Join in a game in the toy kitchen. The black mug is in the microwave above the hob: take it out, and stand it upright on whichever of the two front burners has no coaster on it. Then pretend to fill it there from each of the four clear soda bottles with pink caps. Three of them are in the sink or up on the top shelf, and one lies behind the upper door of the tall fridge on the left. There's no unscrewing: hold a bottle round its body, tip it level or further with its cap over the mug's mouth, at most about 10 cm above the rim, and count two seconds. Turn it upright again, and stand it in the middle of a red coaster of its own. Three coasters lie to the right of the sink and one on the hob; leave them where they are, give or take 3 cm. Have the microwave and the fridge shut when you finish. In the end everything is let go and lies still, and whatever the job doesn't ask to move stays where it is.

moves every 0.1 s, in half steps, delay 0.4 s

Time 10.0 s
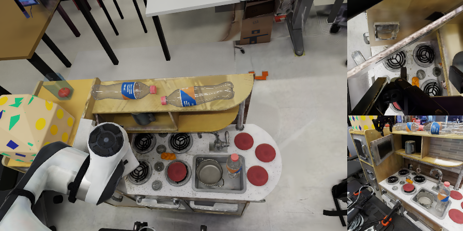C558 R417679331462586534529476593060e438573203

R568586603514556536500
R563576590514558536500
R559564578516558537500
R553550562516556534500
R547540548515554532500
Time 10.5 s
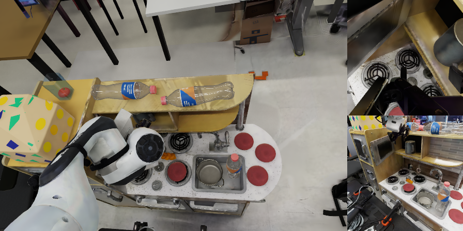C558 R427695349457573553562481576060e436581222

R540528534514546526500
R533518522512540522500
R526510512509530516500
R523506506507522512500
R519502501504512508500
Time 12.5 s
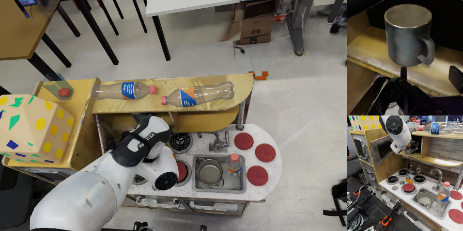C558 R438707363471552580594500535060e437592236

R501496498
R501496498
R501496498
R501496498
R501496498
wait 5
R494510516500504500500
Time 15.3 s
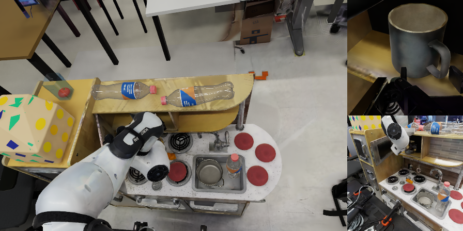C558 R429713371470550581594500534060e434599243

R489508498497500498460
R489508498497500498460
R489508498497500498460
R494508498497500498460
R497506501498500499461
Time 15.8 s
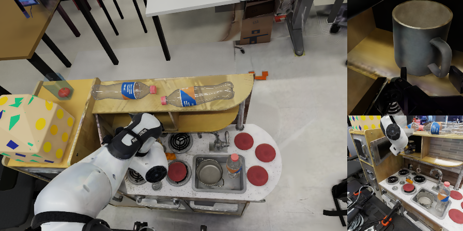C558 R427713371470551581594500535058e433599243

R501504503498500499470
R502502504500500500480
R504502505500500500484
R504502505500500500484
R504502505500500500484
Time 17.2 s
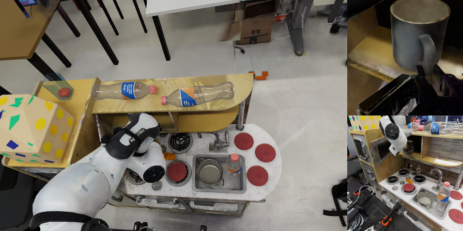C558 R426714370470552580593500535016e433599243

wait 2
R498504499499500502514
R498504499499500502514
R494502506499498502514
R488498514499494502507
R484492521502492501500
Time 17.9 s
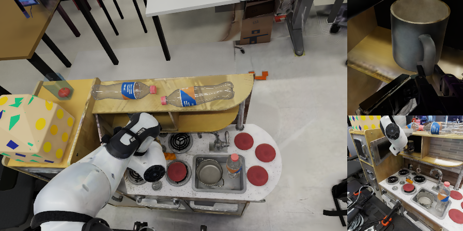C558 R426714371470552580593499536016e433600244

R482488524502492501500
R485490519502494501500
R488492514
R490492508
R492492504
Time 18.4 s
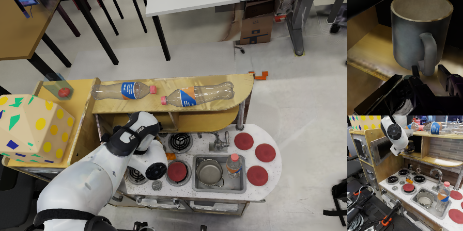C558 R426715372468553579592499539030e433601245

R492492504501500503470
R492492504501500503470
R493492503501500503473
R496494502502500501483
R497496501500500500484
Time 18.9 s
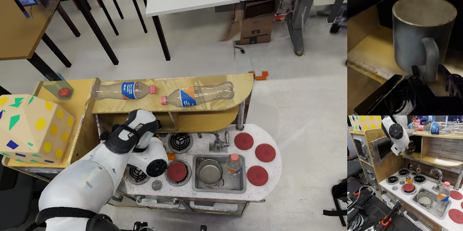C558 R425715373466553578592500540027e433602245

R497496501500500500484
R497496501500500500484
R499496502
R499496502
R501496503
R501496503
R502496501
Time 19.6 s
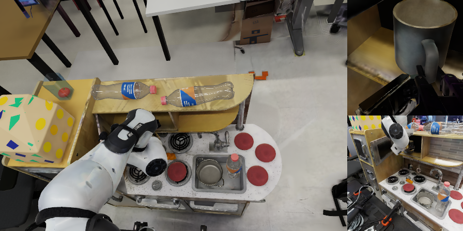C558 R424715374466552578592500540016e433602245

R502496501
R502496501
R502496501
R500496500
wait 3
R500482500
R502466501
R500466500
R499470497
R499478497
R501484496
R501486496
R501486496
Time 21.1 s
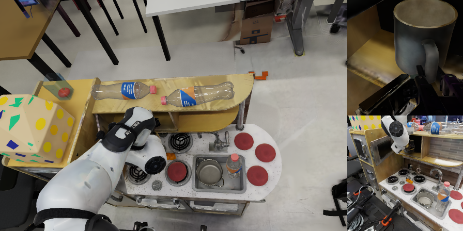C558 R424712374466553578592500540016e433601245

R501486496
R501490496
R501494496
R501498496
R501500496
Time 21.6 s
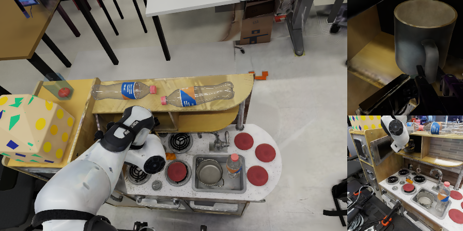C558 R424711374466553578592500540016e433601244

R501504496
R499506497
R498506496
R497504498
hold
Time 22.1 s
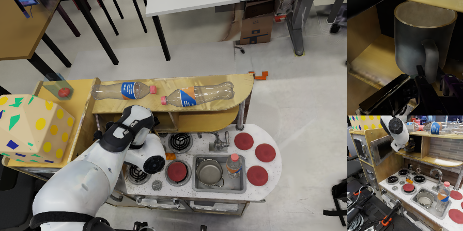C558 R424710374467552578592500539016e433600244

hold
hold
hold
hold
hold
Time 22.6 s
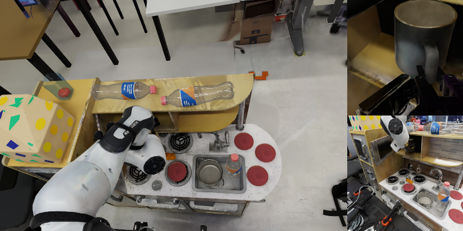C558 R424710374466553578592500539016e434600244

hold
R502498482502492501490
R504494462502484501490
R507488435503474502490
R510480416503468502490
R511472397503464502490
R509468386503460502490
R507472385502460504490
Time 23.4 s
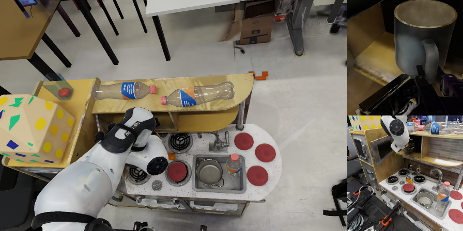C558 R424711371461552576589500546016e435598242

R506480386502462504490
R508496402503468502490
R508510416503472502490
R507528435504478501490
R510542449503482499490
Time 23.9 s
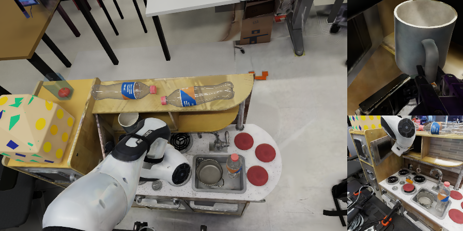C558 R426708353442549565575501567016e442591236

R511564466503488499490
R513584480503490499490
R512616493
R512642503500498500490
R502654511502498501490
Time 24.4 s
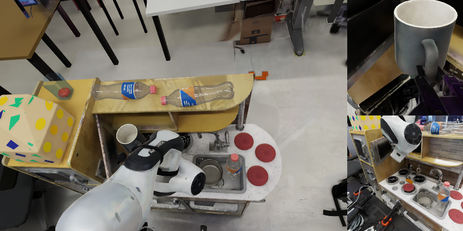C558 R427712339432548556565502576016e446590234

R493660517503498499490
R476654518504494501490
R465646517506492499490
R451634513506488499490
R441628509507486497490
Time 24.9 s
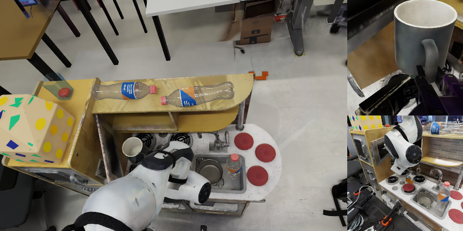C558 R426733334430548553562503579016e448599243

R444614508507486497490
R451606508505488496490
R468590512505492496490
R483580515505496496490
R496558517
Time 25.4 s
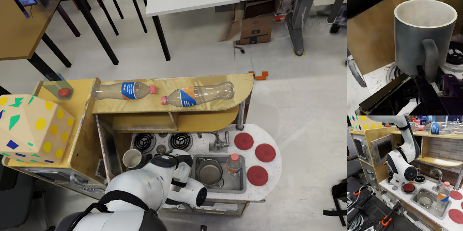C558 R416754332425547547554503584016e448615253

R503542517
R504530515
R504522515
R504520512
R503520509
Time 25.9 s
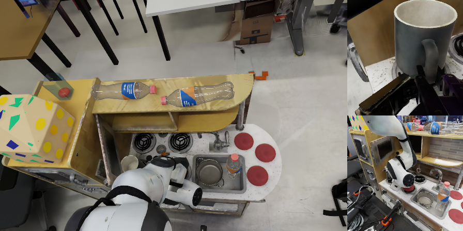C558 R412765331424547544551502586016e447624257

R502518504
R502512501
R500506500
hold
hold
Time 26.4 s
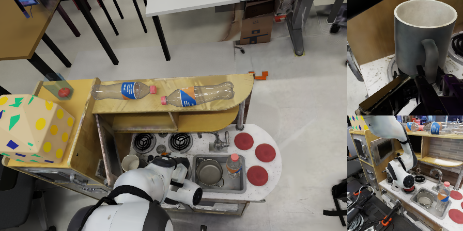C558 R412767333424547546552500586016e447626258

R501496498
R501496498
R502496497
R501496498
R501496498
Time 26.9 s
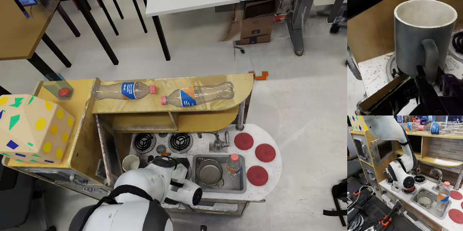C558 R412768333424547545551500586016e446628259

R499496497
R499496497
R499496497
R499496497
R499496497
R499496497
R499496497
R499496497
R499496497
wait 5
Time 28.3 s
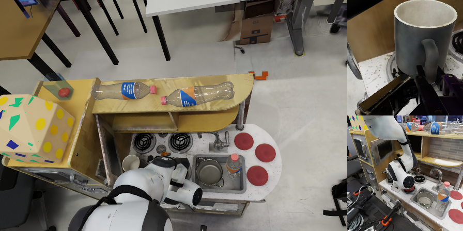C558 R412767333425547545551500586016e446627258

R500508500
R500514500
R501522498
R501528498
R502526501
R502526501
R502522504
R501520506
R502518508500500500530
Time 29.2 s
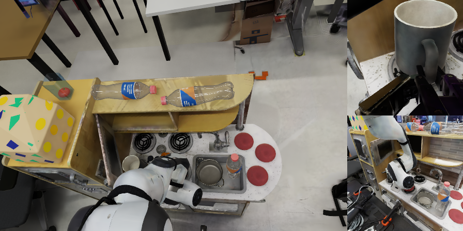C558 R412768332425548545551500586016e446627258

R500518507500500500530
R502518508500500500530
R499520504500500500521
R500520500500500500512
R500516500
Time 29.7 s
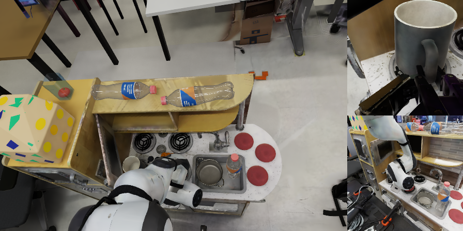C558 R412768332425548545552500586026e446628259

R500508500
hold
R502496501
R503494499
R501496498
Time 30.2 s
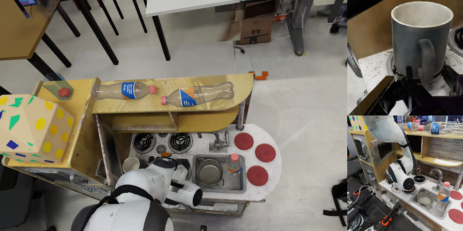C558 R412771333424548545552501586046e446630259

R499496497
R499496497
R499496497
R499496497
R499496497
R499496497
R499496497
R501496496
R501496496
R501498496
R501498496
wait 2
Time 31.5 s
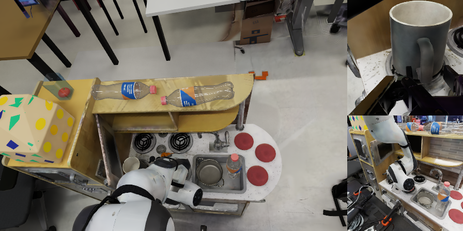C558 R412771333424547545552500586046e447631259

hold
hold
hold
hold
R518490491
R535480480
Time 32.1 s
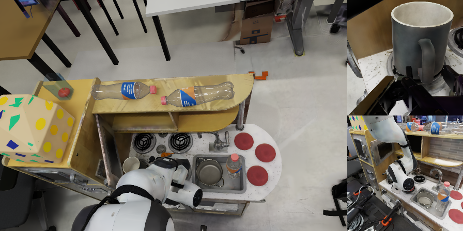C558 R412771332425547545552500586046e448629259

R550468471
R562458464
R554442466496494495460
R540428469492490490460
R517392478484480477460
R504360483476476465466
R493332488472472452475
R488310489472472445485
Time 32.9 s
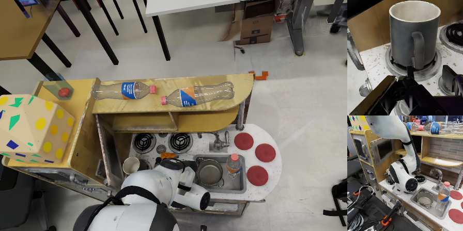C558 R422765328426550545552498586034e449621255

R487310484476476446494
R492320476481480449500
R499334468488482453500
R506346466493484457500
R508350467497484457500
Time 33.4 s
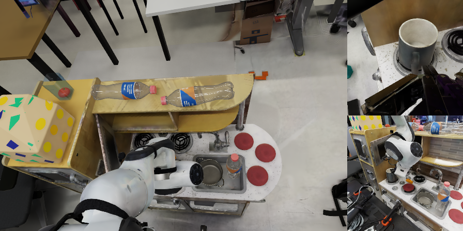C558 R423738328437574524534498594000e441599242

R507350468502486458500
R495348468506486458500
R486348467510488459500
R467368466514490464500
R457386467521492468500
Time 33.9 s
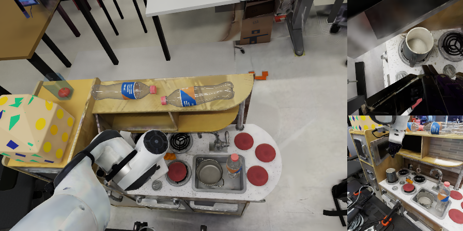C558 R423708325460590515518492598000e435581220

R443412467525494473500
R436430467527496477500
R433452470525498481500
R436468474523498484500
R443486481518500488500
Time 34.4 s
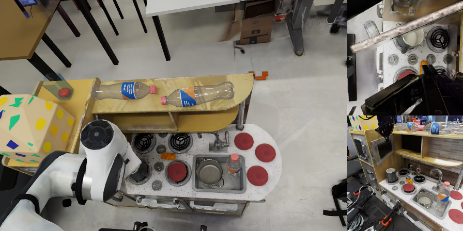C558 R418683321481595523505477597000e438572200

R450498486514500490500
R458514491510502492500
R462522496509504494500
R467536499506504494500
R469546503502506497500
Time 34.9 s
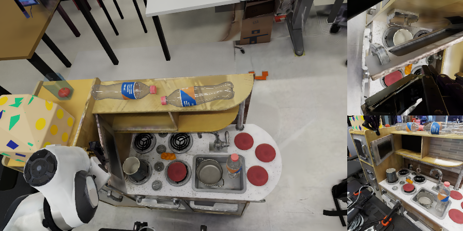C558 R404676316489592537497462593000e440570190

R470556509501506498500
R470562513499506497500
R473560516
R476556518
R485538519
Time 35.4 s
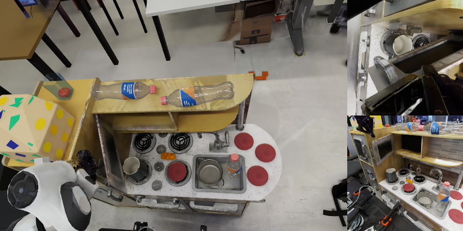C558 R397681313491591541495458591000e439570191

R494524520
R498512521
R500506522
R500504522
R500506522
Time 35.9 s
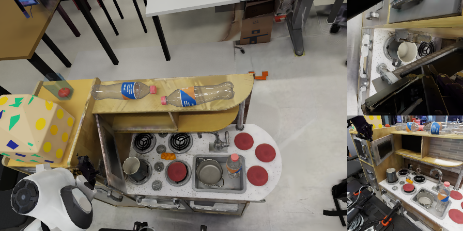C558 R393689312492591541495459591000e436571195

R499506519
R499506516
R498506511
R499502504
hold
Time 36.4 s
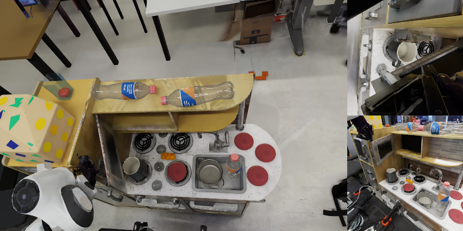C558 R393689313492591541497458591000e435571197

R502498497
R503496495
R503498495
R503498495
R503496495
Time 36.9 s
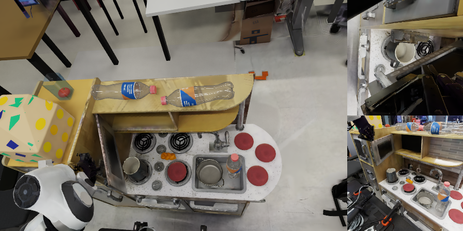C558 R392690315493591541497458591000e434572199

R501496496
R501496496
R501496496
R502496497
R502496497
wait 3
R501502496
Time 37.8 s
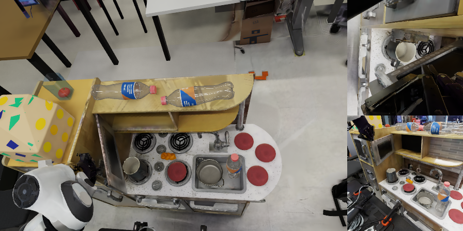C558 R392690315493591541497459591000e434572199

R501504496
R499502497
R520500506
R541498515
R567498523502502501500
R584498529503504502500
